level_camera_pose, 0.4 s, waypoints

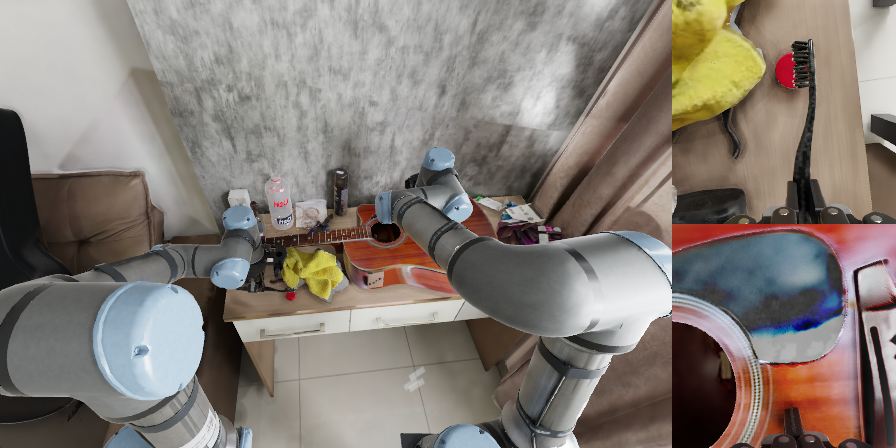R 257 790 702, -1 100 9, 100 1 2, 0. L -230 869 542, 1 100 0, -2 0 -100, 11. Camera 930, 0 73 68, 100 0 0
R564697426499600509600501502000 L442717386501600500498500400011

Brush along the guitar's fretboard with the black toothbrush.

L443727380501600500498500400000
